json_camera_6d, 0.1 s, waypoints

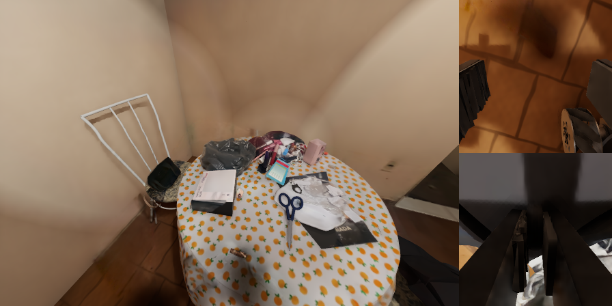R 756 479 444, 6 70 71, 76 -49 42, 9. L -445 699 583, 0 64 77, 100 3 -3, 72. Base. Camera 510, 0 -80 -60
{"right": {"position": [0.756, 0.479, 0.444], "rotation": [-0.642, -0.513, 0.569, 0.764, -0.490, 0.420], "gripper": 0.009}, "left": {"position": [-0.445, 0.699, 0.583], "rotation": [0.040, -0.767, 0.640, 0.999, 0.031, -0.025], "gripper": 0.072}, "base": [0.000, 0.000, 0.000]}

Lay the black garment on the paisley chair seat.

{"right": {"position": [0.753, 0.510, 0.444], "rotation": [-0.639, -0.510, 0.576, 0.766, -0.482, 0.425], "gripper": 0.000}, "left": {"position": [-0.445, 0.699, 0.583], "rotation": [0.042, -0.767, 0.641, 0.999, 0.033, -0.026], "gripper": 0.072}, "base": [0.000, 0.000, 0.001]}
